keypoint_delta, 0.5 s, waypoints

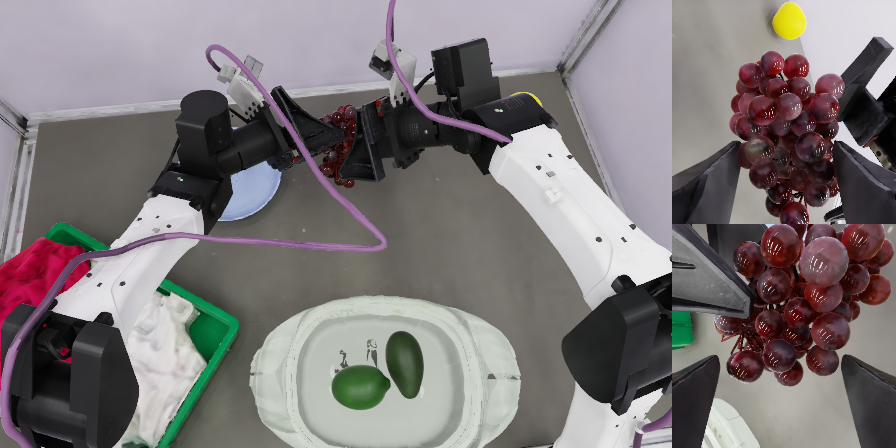R 37 578 345, -79 56 25, 56 49 67, 85. L -17 572 377, 78 23 58, 44 -87 -24, 62. Camera 757, 0 93 38, 100 0 0

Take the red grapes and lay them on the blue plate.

R508495497496496496500501502 L501500499481535510517463490
